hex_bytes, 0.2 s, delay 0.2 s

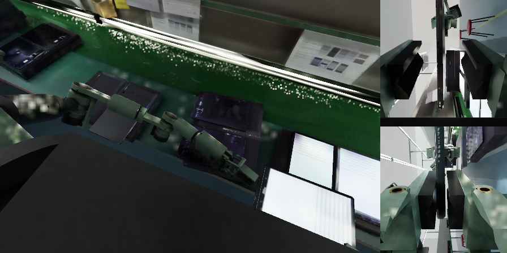R 383 541 -41, -75 0 66, -1 100 -1, 8. L 174 541 137, 75 -1 -66, 1 100 0, 35. Base. Head 23 60. Camera 710, -1 86 50, 100 1 0

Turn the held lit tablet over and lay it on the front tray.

800800800800800800FFF80680088E800800800853800800800800800
